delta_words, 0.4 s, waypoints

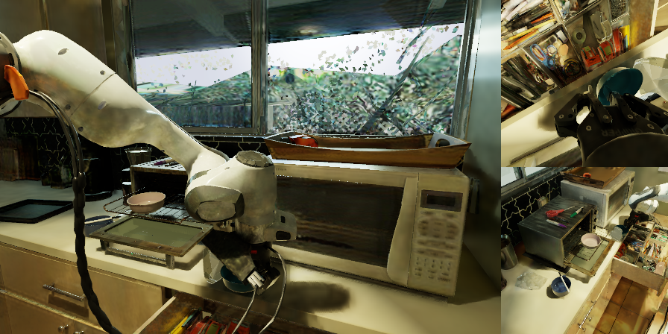R 9 406 625, 0 95 30, -64 -23 73, 33. Camera 437, 0 18 98, 100 1 0

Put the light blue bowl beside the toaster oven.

R tipnear 1 tipright 1 close 33
